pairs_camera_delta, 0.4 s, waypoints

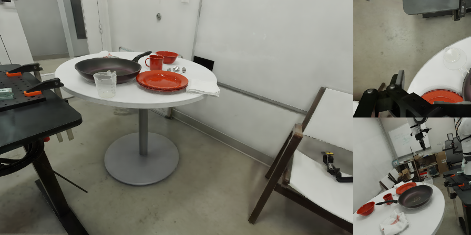R -228 -360 453, -6 94 34, -71 -28 64, 89. Camera 328, 10 -84 -53

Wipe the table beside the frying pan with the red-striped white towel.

position x=+27 y=-27 z=+75 rotation rx=+1.3 ry=+1.9 rz=-4.2
